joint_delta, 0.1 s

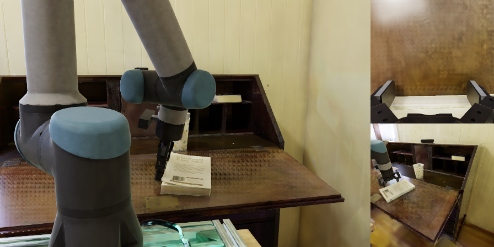R joints -235 -89 147 -146 -76 -132, 335 -139 -5, 18 17 -97, 96 -25 14, 85. Camera -480 -62 280, 97 -17 -18, -18 -98 0

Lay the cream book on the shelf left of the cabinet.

R474497504513494465499
